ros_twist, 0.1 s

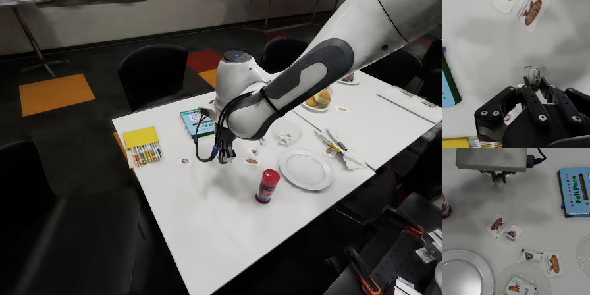R 626 206 54, 2 0 -100, -93 36 -2, 26. Camera 256 527 601, 54 -45 -71, -58 -81 7

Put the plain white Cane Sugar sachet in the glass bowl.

twist: {linear: {x: 0.009, y: -0.251, z: 0.060}, angular: {x: 0.00, y: 0.00, z: 0.00}}
gripper: {position: 0.000}
